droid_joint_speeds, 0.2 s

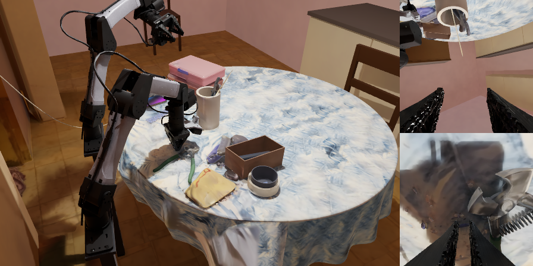R joints 44 130 101 -63 0 33, 306 65 16, -3 -2 -100, 18 -98 2, 17. L joints 38 113 131 -93 65 -96, 388 340 359, 63 -65 -42, 75 64 16, 59. Camera 103 -906 770, 24 79 -57, 96 -29 0

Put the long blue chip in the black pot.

[-0.53, -0.47, -0.11, -0.28, 0.04, -0.41, 0.87, 0.00, 0.00, 0.00, 0.00, 0.00, 0.00, 0.37]
